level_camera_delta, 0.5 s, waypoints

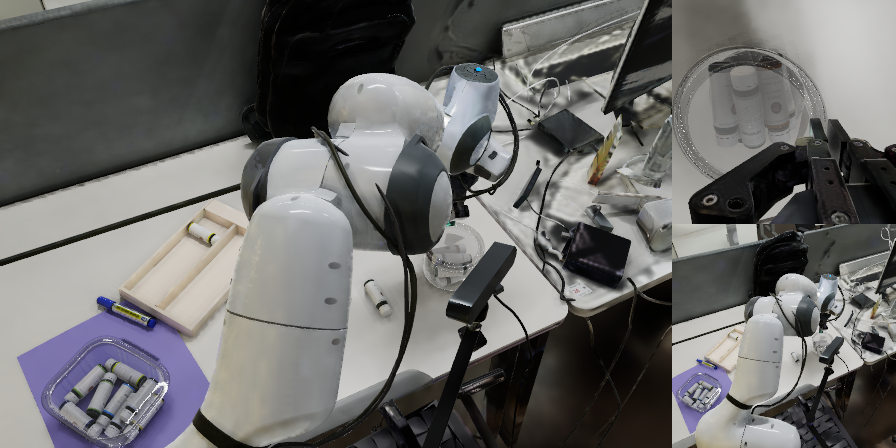R 229 904 819, 1 100 0, -10 0 99, 5. Camera 1002, 0 75 66, 100 0 0

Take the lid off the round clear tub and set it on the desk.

R338481567494500506495
